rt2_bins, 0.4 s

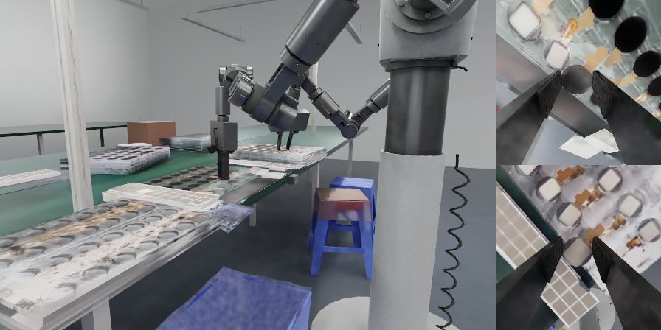R 505 -383 82, 27 -28 -92, -72 -70 0, 39. L 542 93 45, 1 1 -100, 71 -70 1, 38. Camera 30 966 266, 43 -88 -18, -90 -43 -1

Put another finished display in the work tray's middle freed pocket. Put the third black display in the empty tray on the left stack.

0 135 213 128 129 130 209 161 123 185 151 128 127 135 163
